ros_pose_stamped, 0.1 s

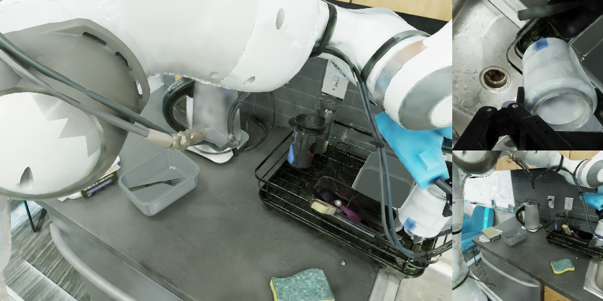R 550 -439 232, 15 -13 -98, 78 63 4, 71. Camera 14 -340 695, 64 38 -66, 51 -86 0
pose: {position: {x: 0.5499, y: -0.4387, z: 0.2322}, orientation: {x: 0.432, y: 0.897, z: -0.026, w: 0.096}}
gripper: {position: 0.0714}

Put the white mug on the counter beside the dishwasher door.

pose: {position: {x: 0.4912, y: -0.4405, z: 0.2954}, orientation: {x: 0.459, y: 0.884, z: 0.008, w: 0.094}}
gripper: {position: 0.0310}
